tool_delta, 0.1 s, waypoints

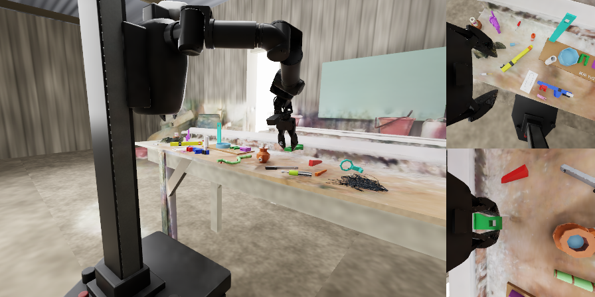R 340 208 1146, 22 95 23, -71 -1 70, 40. L -339 90 1452, 14 99 4, -43 10 -90, 92. Camera 258, 0 18 98, 100 0 0

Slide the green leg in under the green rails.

R508507496500500500486 L501500500500501499500
